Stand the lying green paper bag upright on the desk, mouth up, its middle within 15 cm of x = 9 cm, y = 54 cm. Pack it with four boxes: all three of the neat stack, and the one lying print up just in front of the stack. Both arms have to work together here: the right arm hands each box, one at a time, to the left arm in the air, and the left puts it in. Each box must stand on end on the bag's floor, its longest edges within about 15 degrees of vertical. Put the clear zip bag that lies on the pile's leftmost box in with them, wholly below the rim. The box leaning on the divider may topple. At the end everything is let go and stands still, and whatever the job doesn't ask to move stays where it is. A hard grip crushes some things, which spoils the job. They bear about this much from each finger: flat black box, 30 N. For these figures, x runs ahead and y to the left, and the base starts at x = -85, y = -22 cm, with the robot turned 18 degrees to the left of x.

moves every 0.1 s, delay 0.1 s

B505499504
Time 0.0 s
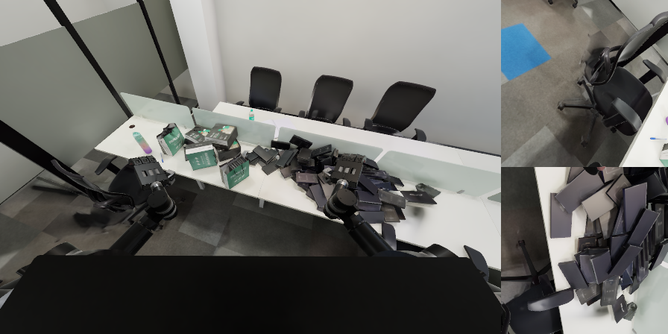C554 R620698368484563576599506516117e619653250 L372699367514565575599497483122e376653251 E500554

B510499506
B515498507
B519497508
B521497509
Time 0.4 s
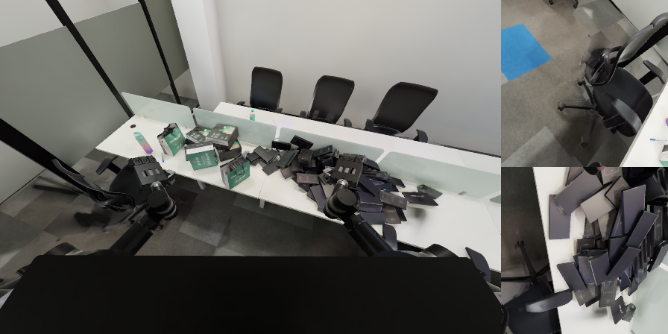C554 R620698369484563576598506516117e619653250 L371699367514565575599497484122e376653252 E500554

B521496509
B521496510
B521496510
B522496510
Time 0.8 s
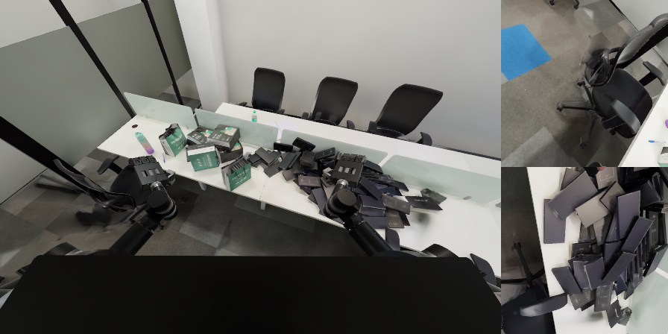C554 R621697373483563576598506517117e622652254 L373697368513565575599498485122e378652253 E500554

B522496510
B522497510
B522497510
B522497510
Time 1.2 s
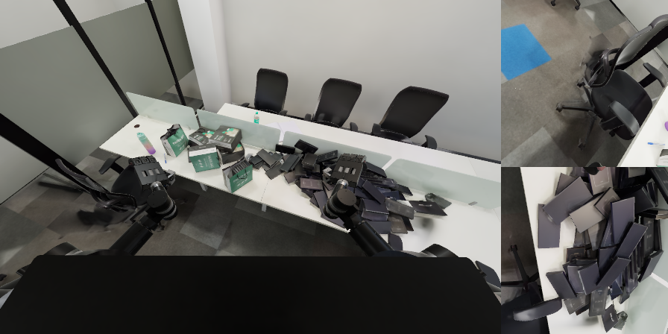C554 R623700375484563576599506515117e621655256 L374701375515565574598498483122e377655260 E500554

B522496510
B522496510
B522496510
B522496510
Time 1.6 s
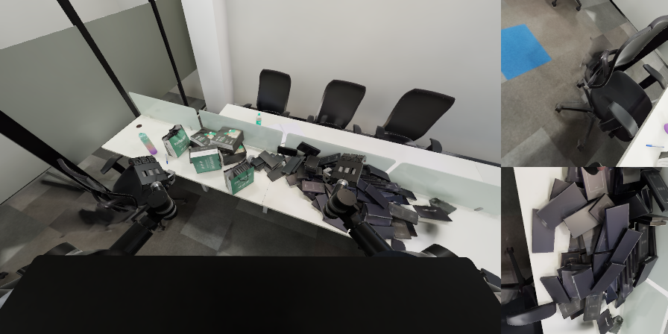C553 R624701375484563576599506515117e622656256 L375701375515565574598498483122e379655259 E500554

B521496510
B521496510
B521496510
B522496510
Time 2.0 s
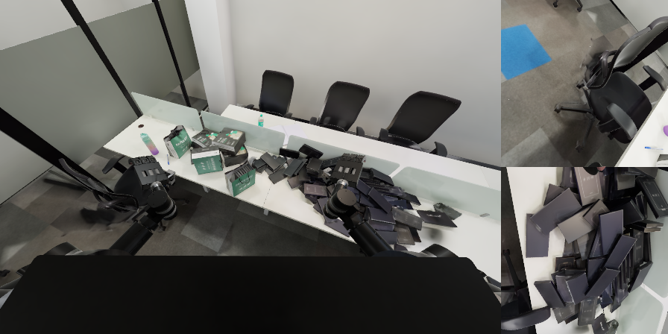C554 R617698374483563576598506517117e617652255 L369698371514565575599498484122e374652256 E500554

B522496510
B522496510
B522496510
B522496510
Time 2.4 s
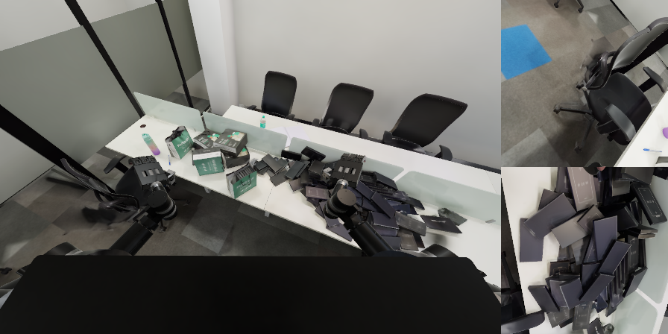C554 R622696371485563576599506515117e620650252 L373696373515565574598498482122e376650258 E500554

B522496509
B522496510
B521496510
B521496510
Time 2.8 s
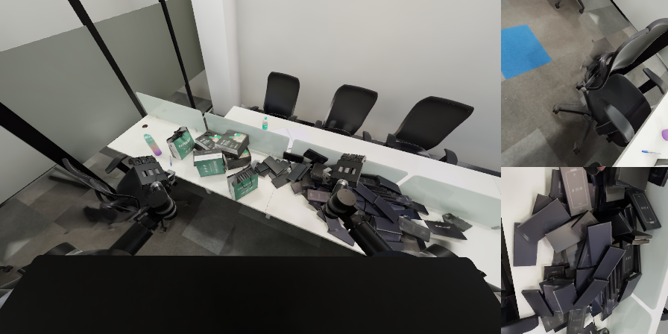C553 R621698377483563576598506517117e622653258 L373699372513565575599498485122e378653257 E500554

B521496510
B521496510
B522496509
B522496510
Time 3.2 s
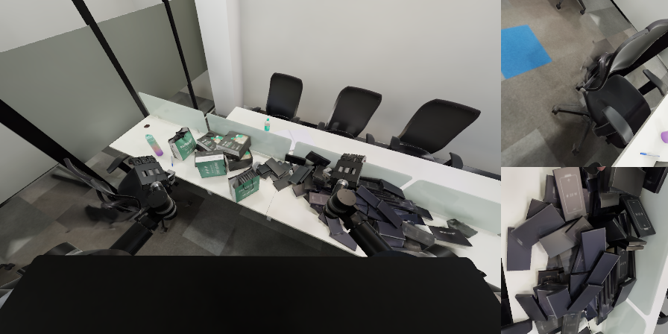C554 R624698374483563576598506517117e624653255 L375699371514565575599498484122e380653256 E500554

B522496510
B522496510
B522496510
B522496510
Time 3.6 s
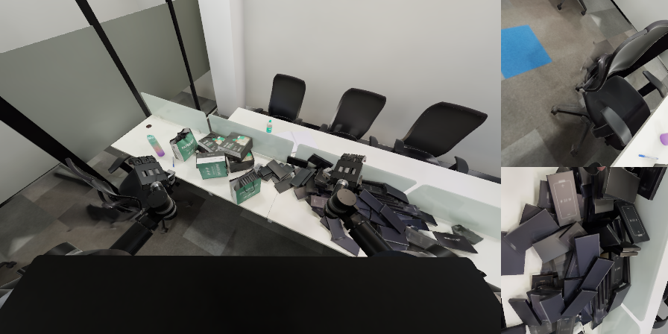C554 R621697376483563576598506517117e621652257 L373697373514565575599498484122e378652257 E500554

B522496510
B521496510
B521496510
B521496510
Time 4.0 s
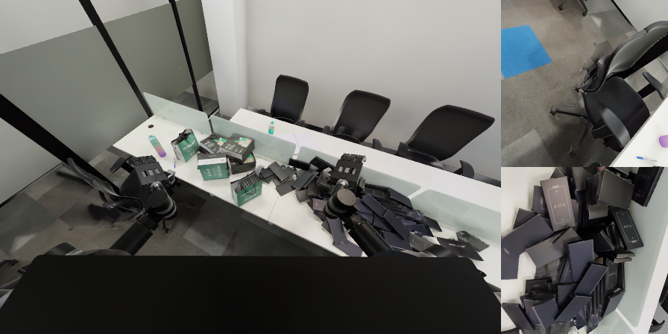C553 R623696374483563576598506517117e623650255 L375696371514565575599498484122e379650256 E500554

B521496510
B522497510
B522497510
B522497510
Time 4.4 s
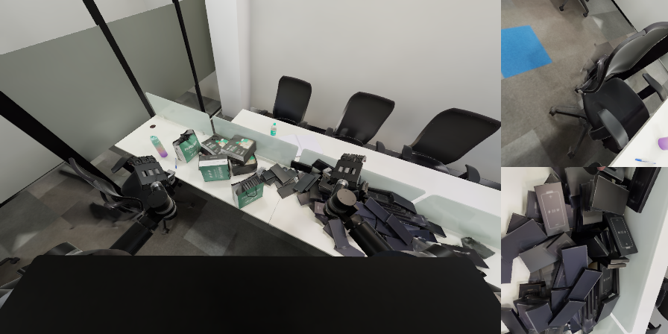C554 R619697374483563576598506517117e619652255 L371698371514565575599498484122e375652255 E500554

B522497510
B522497509
B522497510
B522497510
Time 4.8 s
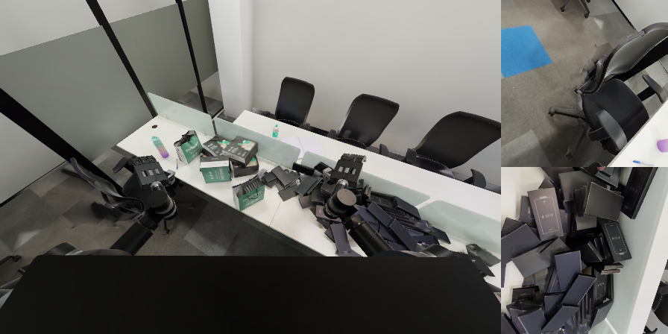C554 R620699373484563576598506516117e620654254 L372700371514565575599498484122e376654256 E500554

B522498510
B522498510
B522498510
B522498510
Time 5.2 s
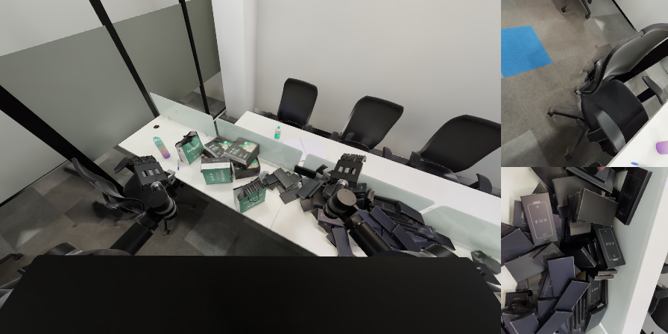C554 R615699371484563576599506515117e613654252 L367700371515565574598498483122e370654255 E500554

B522498510
B522498510
B522499510
B522499510
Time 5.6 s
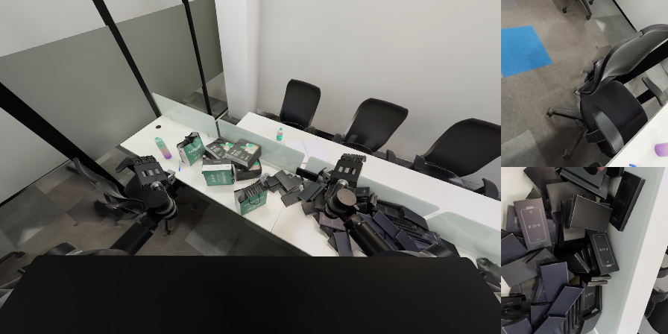C553 R620695378483563576598506517117e620650259 L372696375514565575599498484122e377650259 E500554

B522499510
B522498510
B522498509
B522498509
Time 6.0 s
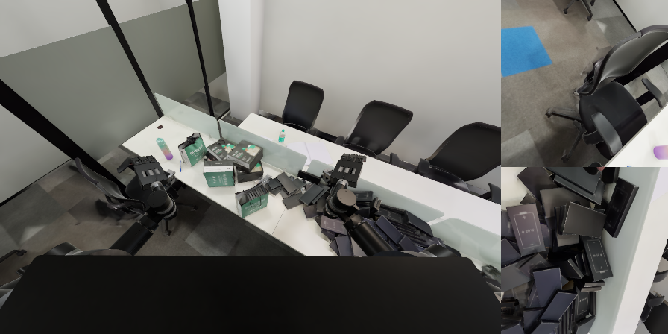C554 R620696377483563576598506517117e620651259 L371696373513565575599498485122e377651258 E500554

B522498510
B522499510
B522499510
B522499510
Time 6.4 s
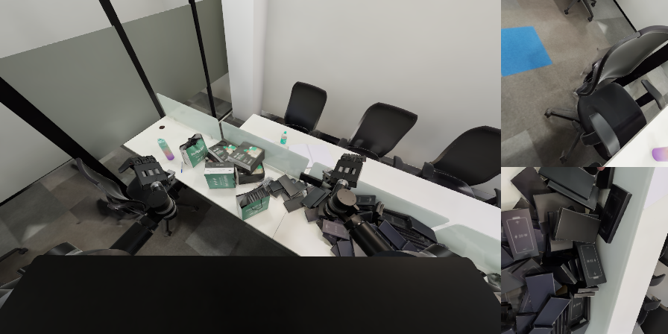C554 R618697374484563576599506516117e617652255 L370698373514565575599498483122e374652257 E500554

B522498510
B522498510
B522498510
B522498510
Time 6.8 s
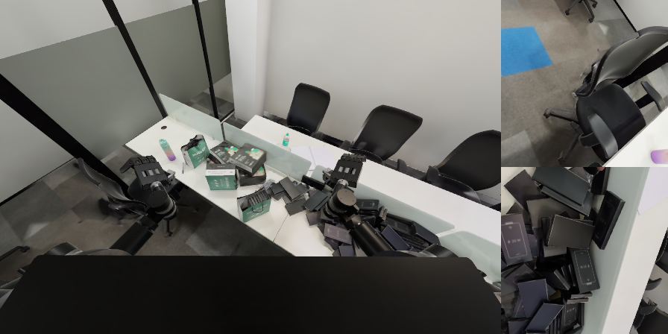C554 R618696379483563576598506517117e618651260 L369696375513565575599498484122e375651260 E500554

B522498510
B522499510
B522499510
B522499510
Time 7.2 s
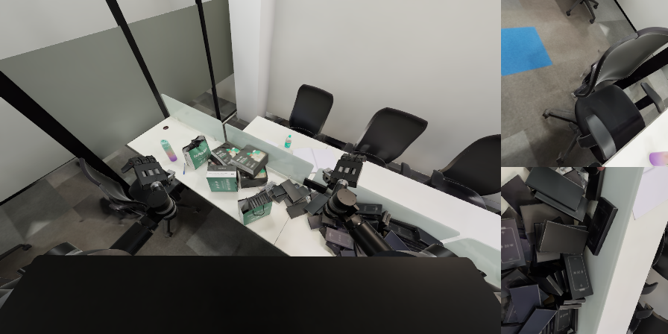C554 R623694375484563576598506516117e623649256 L375695373514565575599498484122e379649258 E500554

B522498510
B522498510
B522498509
B522498510
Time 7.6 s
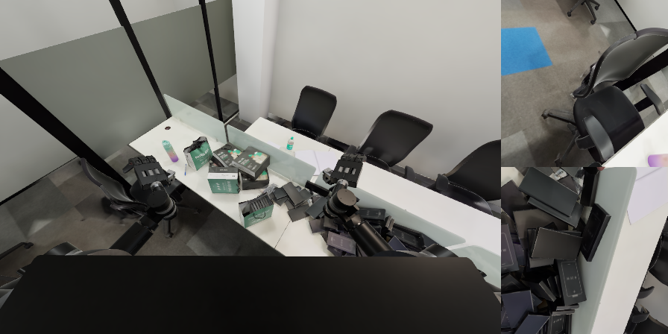C554 R619698376483563576598506517117e619653257 L371698372514565575599498484122e376653257 E500554

B522498510
B522498509
B522498510
B522499510
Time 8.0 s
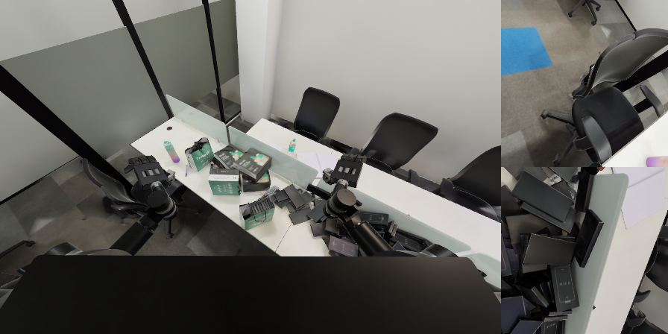C554 R624700373484563576598506516117e623655254 L376700371514565575599498484122e380654256 E500554

B522499510
B522499510
B522498510
B522498510
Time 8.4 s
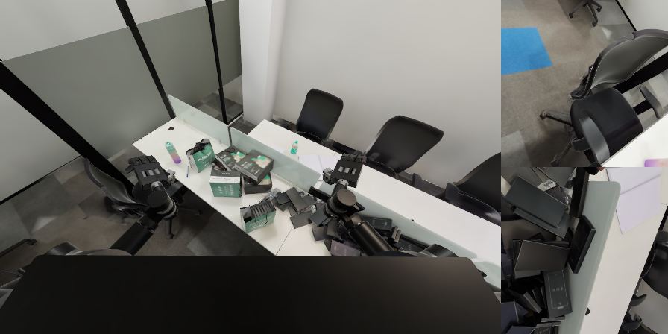C554 R619694375483563576598506516117e619649256 L371694373514565575599498484122e375649257 E500554

B522498510
B522498510
B522498510
B522498510
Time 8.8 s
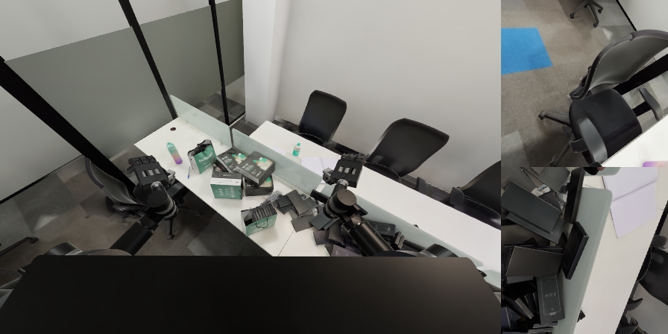C554 R619696377483563576598506517117e619651258 L371697374514565575599498484122e375651258 E500554

B522498510
B522498510
B522498509
B522499510
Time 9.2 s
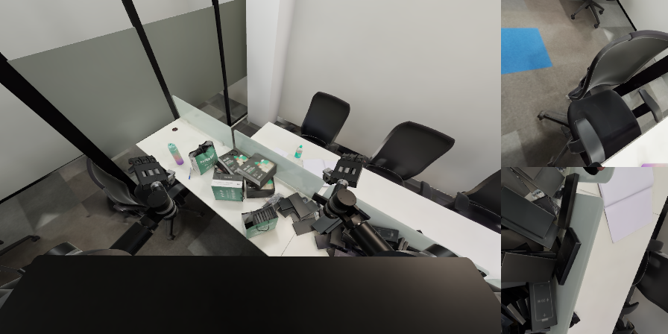C554 R622696378483563576598506517117e622650259 L374696375514565575599498484122e379650259 E500554

B522499510
B522499510
B522498510
B522498510
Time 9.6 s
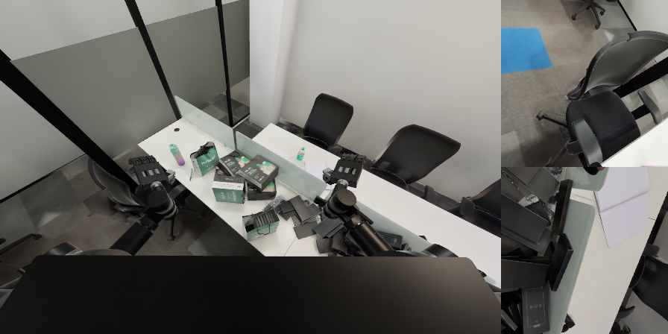C554 R621700374482563576598506518117e623655256 L373701368513565575599498485122e380655253 E500554

B522498510
B523498510
B523498510
B523498510
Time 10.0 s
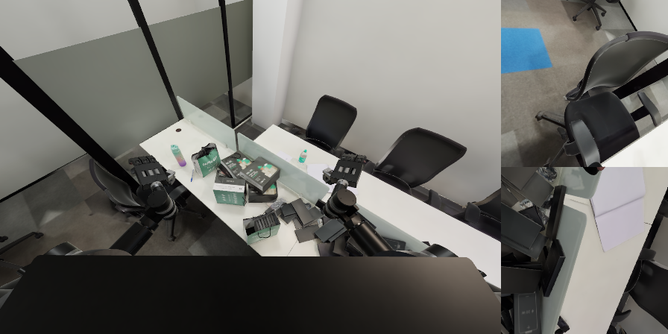C553 R624695380483563576598506517117e625650261 L376696375513565575599498485122e382650259 E500554

B522498510
B522498510
B522498510
B522498510
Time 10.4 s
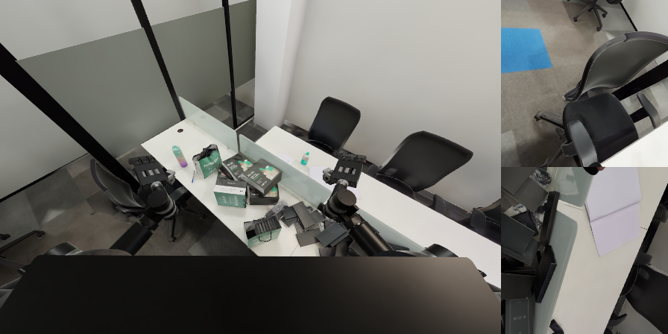C553 R624692378483563576598506517117e625647259 L376693374513565575599498484122e381647259 E500554

B522498510
B522498509
B522498509
B522498510
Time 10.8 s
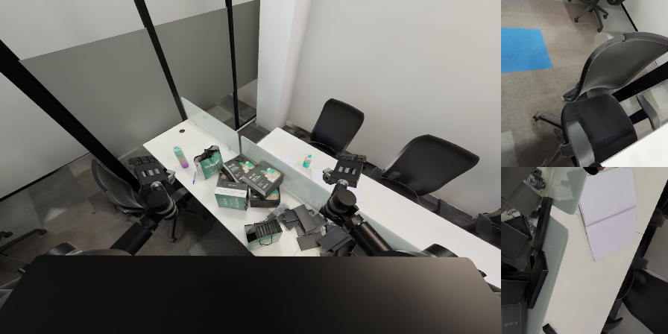C554 R624700374484563576599506515117e623655255 L375701374515565574598498483122e379655258 E500554

B522498510
B522498510
B522498510
B522498510
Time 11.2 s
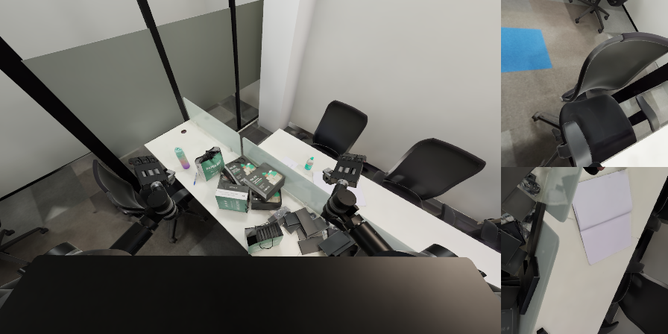C554 R621697375484563576599506515117e620652256 L373698375515565574598498483122e376652259 E500554

B522498510
B522498510
B522498510
B522498510
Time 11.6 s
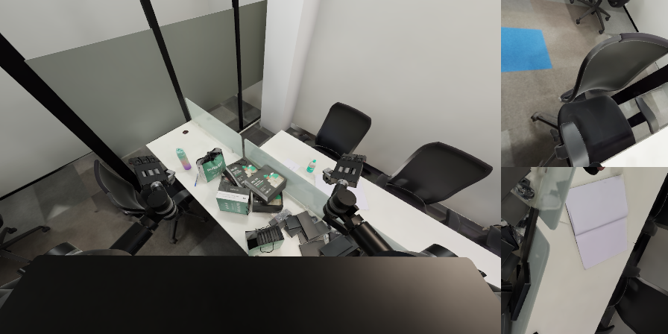C554 R624701377482563576598506518117e626656259 L376701370512565575599497486122e383656255 E500554

B523498510
B523498510
B523498510
B522498510
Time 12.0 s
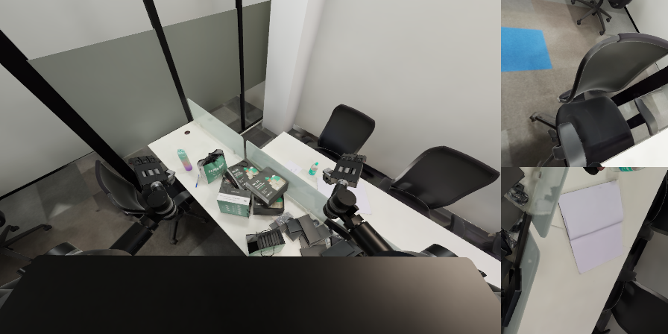C553 R622692379483563576598506517117e623646261 L374692376514565575599498484122e379646261 E500554

B522498510
B522498510
B522498510
B517499507
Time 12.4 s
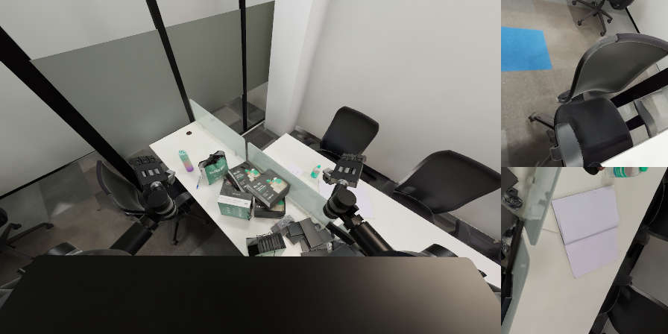C554 R620696372483563576598506518117e622651253 L372697367513565575599498485122e378651251 E500554

B512499505
B508500504
hold
hold
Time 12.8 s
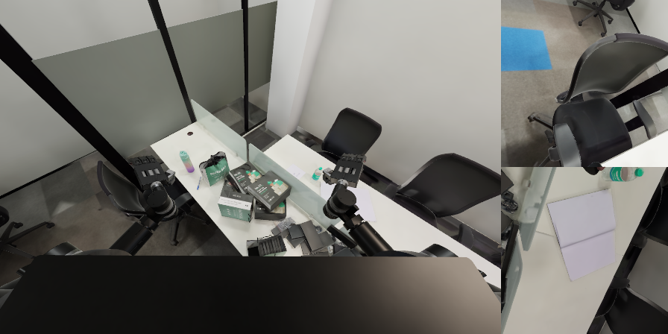C554 R624695377484563576599506516117e623650259 L376696377515565574599497483122e380650261 E500554

hold
hold
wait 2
R500501501e500500500
R499503504499498500500e501500501
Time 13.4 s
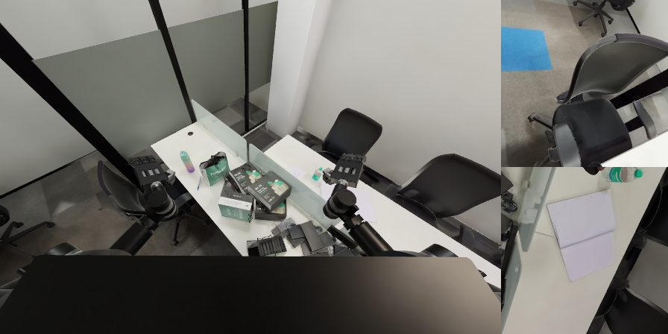C554 R624696377484563576599506516117e623650258 L376696377515565574598497483122e380650261 E500554

R499504508499495501500e503500500
R499506511499494501500e505499500
R499509513498493501500e505499502
R498510516498491502500e506499502
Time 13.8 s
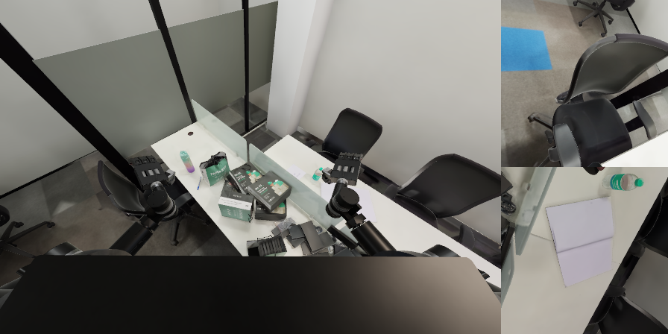C554 R623698381477564574597508523117e625650259 L376696377515565574598497483122e380650261 E500554

R498510517498490503500e508499501
R498511517498489503500e509498501
R497510516499487503500e509498501
R496509515499487504500e510498500
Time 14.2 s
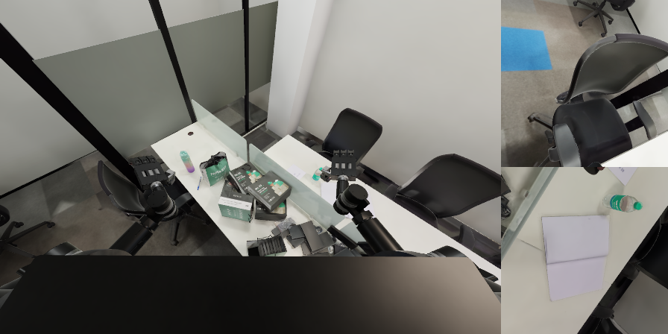C554 R621702389463564567591512539117e628649259 L376696377515565574598497483122e380650261 E500554

R495508513499487505500e510498502
R494506512499486505500e510497502
R495503510500486505500e510497502
R495500508501487506500e511497501
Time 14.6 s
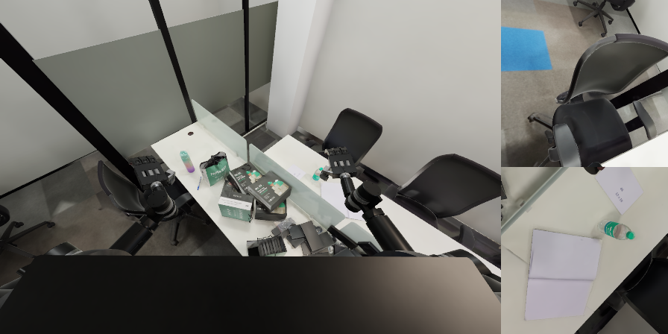C554 R618705394445562556579519558117e632648260 L376696377515565574598497483122e380650261 E500554

R494498505501487506500e510497502
R494495504502487506500e510497501
R495492502503489507500e509497501
R496492500503489504500e508497501
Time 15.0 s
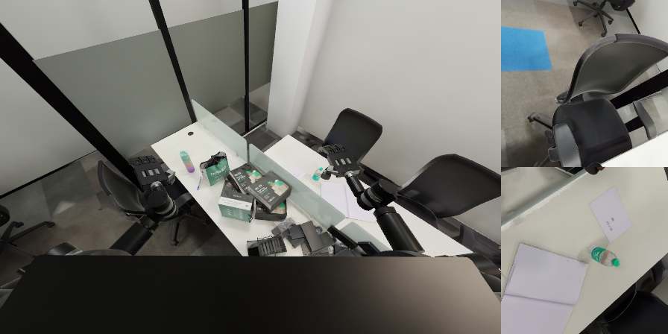C554 R615703396429554545564524573117e636647260 L376696377515565574598497483122e380650261 E500554

R496491499503490505500e508497501
R498490498503491504500e507497501
R499490498503492504500e506498501
R499492498502494503500e505498501
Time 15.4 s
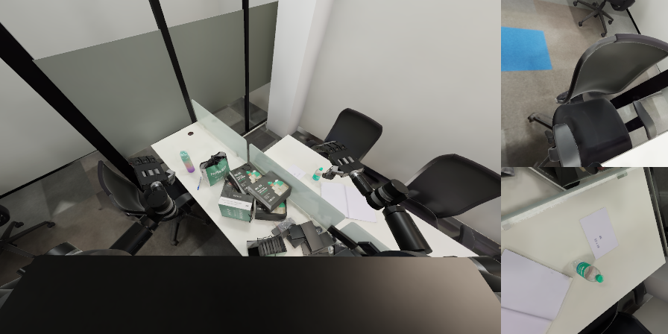C554 R613699396419547536551524583117e639646260 L376696377515565574598497483122e380650261 E500554

R499494498501496502500e504499500
R500497499e502499500
Re501500500
hold
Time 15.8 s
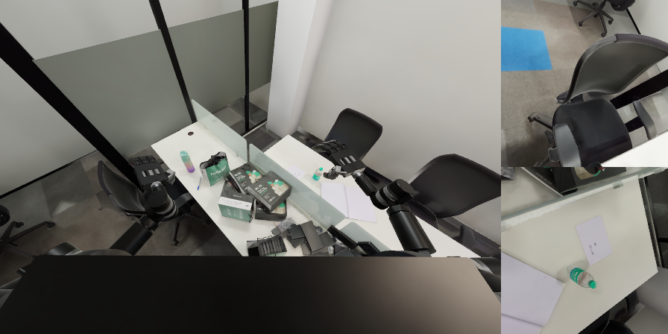C554 R612696395417545532546524586117e640645261 L376696377515565574598497483122e380650261 E500554

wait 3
R495503501502499501485 L504502500
R490507502503499501485 L508503499500502500500
R488509502502500502500 L510502499
R488508502502499502500 L510503499499502500500
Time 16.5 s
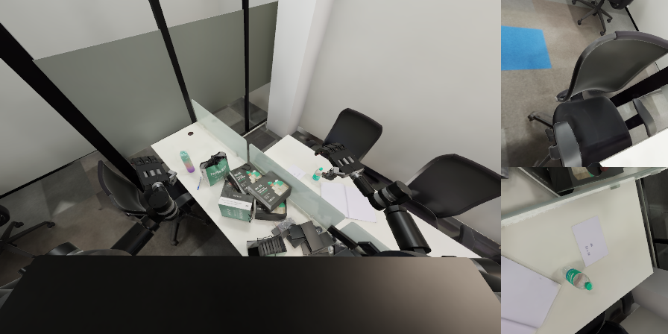C554 R610698396416544533545521587103e637646262 L378697377516565574598497481122e380650261 E500554

R488508503502499502500 L510503500499503500500
R488508503502500501500 L510503500
R488508503503499501500 L510503499500502500500
R491507502 L508502500
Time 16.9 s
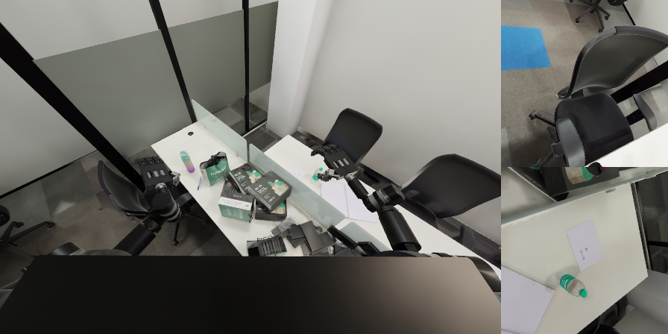C554 R605702397415541533544518588102e631646265 L382698377518566573598497478122e381651261 E500554

R491506502502500502500 L508502500500502500500
R489507503503499502500 L510503499500503500500
R488508503 L510503499
R488508503502500501500 L510503499499502500500
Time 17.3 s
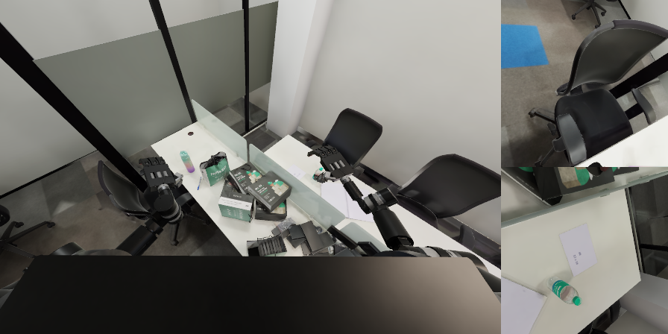C554 R601705398414539534542516589102e628644270 L386699376520566573597497475122e382651260 E500554

R488508503503499501500 L510503500499503500500
R488508503502499502500 L510503500
R489507504502499501500 L510503499500502500500
R491506503502499501500 L508502500
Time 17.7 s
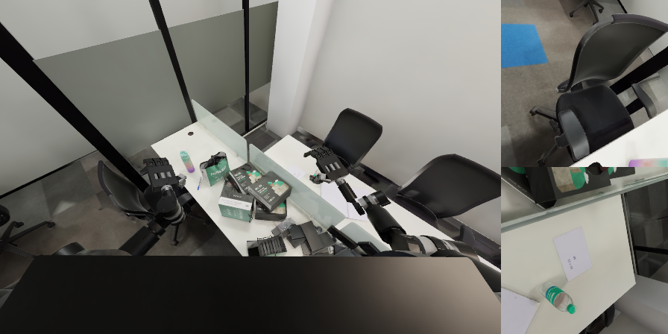C554 R596708399413537534541513590102e625641278 L390700376523566571596497472122e383651260 E500554

R492505503502500501500 L509503499500502500500
R491506503502500501500 L512503499500503500500
R490507503502499501500 L514504499499504500500
R489508502503497501500 L514504500499503500500
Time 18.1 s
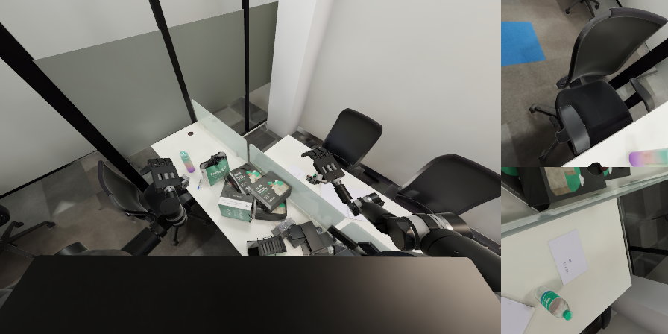C554 R593710400413534535541511591102e623636289 L395701376525567570595497468122e384652260 E500554

R491510502503499501500 L513507500500503499500
R493507502 L511505499
R493506501501499501500 L510505499500502500500
R493505502 L513504500500503500500
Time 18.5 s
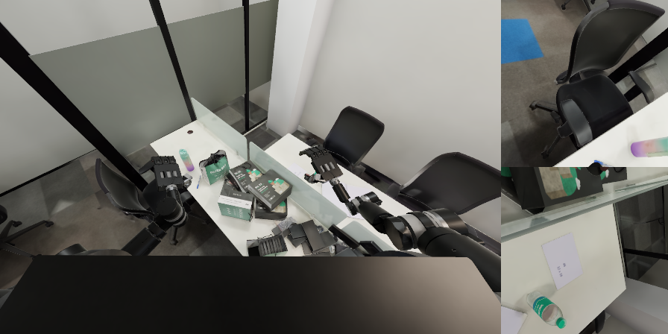C554 R585712394412532534538508592102e618640283 L396701367528567569594497465122e382657250 E500554

R493507502502500500500 L514506499500503500500
R492506501 L513504499499503500500
R493508501502499501500 L514506499499503500500
R494504501e498509501 L511503500500503500500
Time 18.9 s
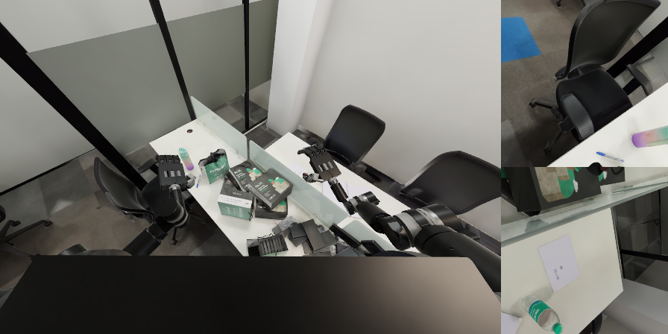C554 R581709395411531534537506592102e614638284 L400697366530568567592497461122e381655249 E500554

R494506501 L511506500
R493505502501499500500 L512504499500503500500
R492506502502499501500e500515500 L514504499500504500500e501515499
R494507502502500501500 L513506499500503500500
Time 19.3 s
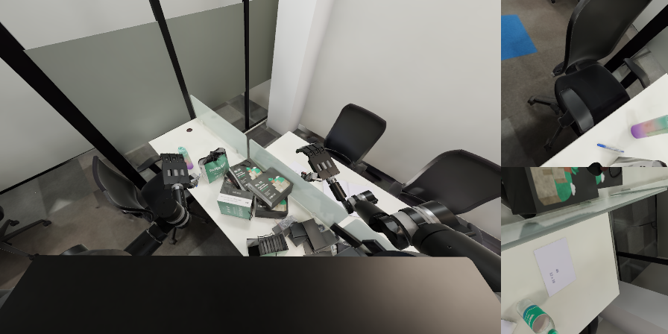C554 R579705399411530533536505593102e614636288 L407693370534567566590497457122e383653253 E500554

R495506501502500501500 L513505500499503500500
R494505501 L511504500
R494505501501499500500 L511504500500502499500
R493505501502499500500 L513504499500503500500
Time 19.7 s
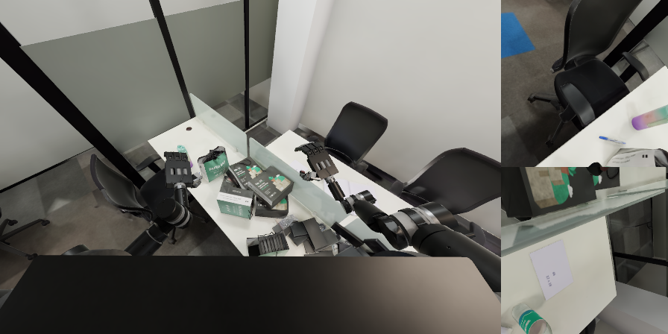C553 R581705405410528534536503593102e617639294 L416693375536568564589496454122e388656258 E500554

R494507502 L513505499500503500500
R493506502502499501500 L514505500500503500500
R493505502 L514505500499503500500
R495506501 L511505500
